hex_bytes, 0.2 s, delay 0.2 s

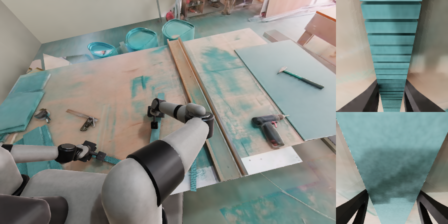R -131 736 455, 4 93 36, -100 1 9, 61. L -529 734 193, -28 96 8, -28 0 -96, 28. Camera 733, -7 84 53, 100 9 0

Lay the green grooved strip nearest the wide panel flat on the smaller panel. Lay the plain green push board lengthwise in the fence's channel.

7CF7F778F8077FB8099C17A28097AC800800800D93
